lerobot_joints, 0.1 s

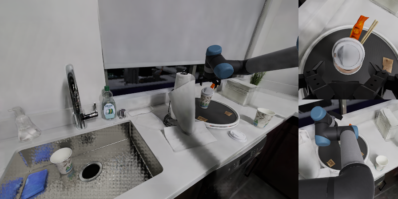R joints -196 -59 80 -136 -110 36, 759 -164 207, 30 -44 -85, -83 -56 0, 85. Camera 149 558 465, 84 -36 -42, -37 -93 4
{"j1.pos": -195.9, "j2.pos": -59.3, "j3.pos": 79.8, "j4.pos": -136.3, "j5.pos": -110.0, "j6.pos": 35.5, "grip.pos": 100}

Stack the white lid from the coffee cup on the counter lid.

{"j1.pos": -195.8, "j2.pos": -59.1, "j3.pos": 79.8, "j4.pos": -136.3, "j5.pos": -110.1, "j6.pos": 35.6, "grip.pos": 100}
